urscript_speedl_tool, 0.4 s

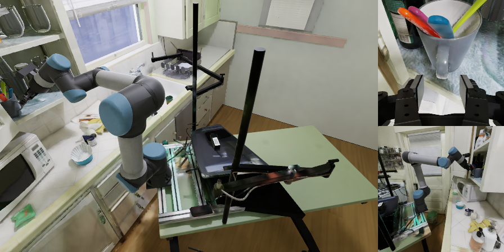R -752 496 768, -79 61 -2, -2 0 100, 38. Camera 954, 0 65 76, 100 0 0

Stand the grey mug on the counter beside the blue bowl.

speedl(in_tool([-0.002, -0.003, 0.051, -0.14, -0.12, 0.09]), a=5)
rq_move(142)
